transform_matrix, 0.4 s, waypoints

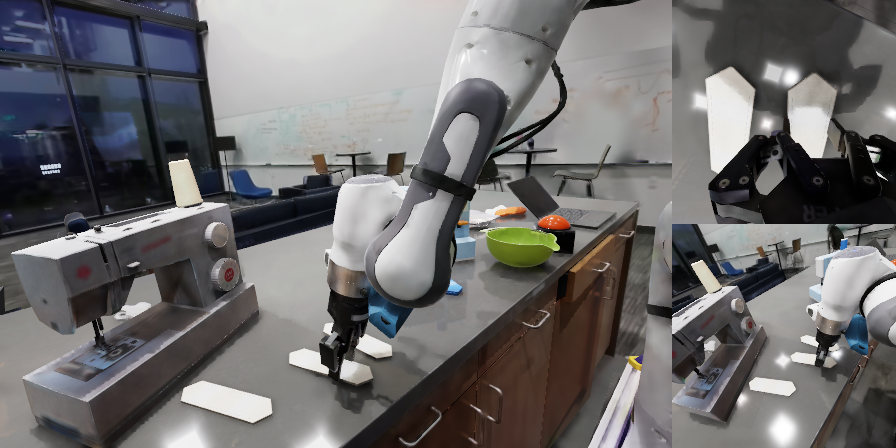R 424 165 17, 19 6 -98, -30 95 0, 49. Camera 31 491 414, 74 -63 -25, -66 -75 -7
matrix: -0.934 -0.301 0.190 0.424 -0.295 0.954 0.060 0.165 -0.200 0.000 -0.980 0.017; gripper: 0.049

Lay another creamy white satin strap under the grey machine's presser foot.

matrix: -0.888 -0.378 0.260 0.456 -0.362 0.926 0.109 0.202 -0.282 0.003 -0.959 0.157; gripper: 0.009
